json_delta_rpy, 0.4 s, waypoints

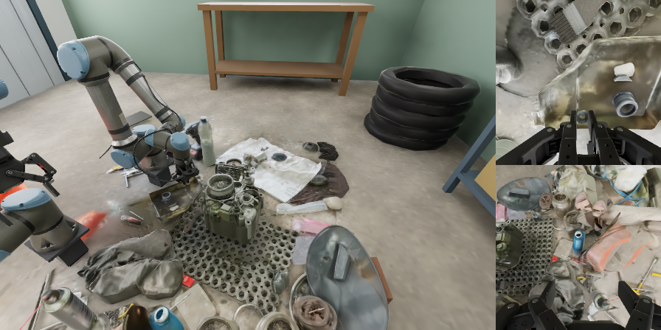R 374 -328 547, 47 1 -88, 0 -100 -1, 87. L 242 232 127, -21 12 -97, -49 -87 0, 19. Camera 932 -418 926, -35 71 -61, 90 45 0

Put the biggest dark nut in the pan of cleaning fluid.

{"left": {"position": {"x": -2.5, "y": -33.0, "z": -78.8}, "rotation": {"roll": 0.0, "pitch": 0.9, "yaw": -0.8}, "grip": 0.00}}
